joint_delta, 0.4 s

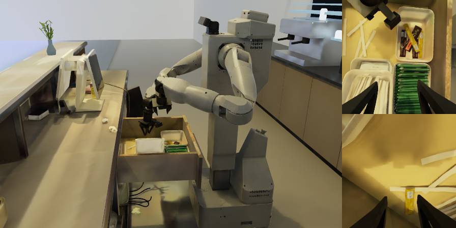R joints -57 -27 86 94 34 -21 82, 504 11 -113, 7 -7 -100, 67 74 0, 40. L joints 20 67 -25 -122 9 43 81, 420 227 99, -6 -46 -89, -100 -4 9, 54. Camera 550 1857 689, -10 -93 -34, -99 11 0

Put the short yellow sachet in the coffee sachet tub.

R476507511436516577472501 L498501499497499501499501
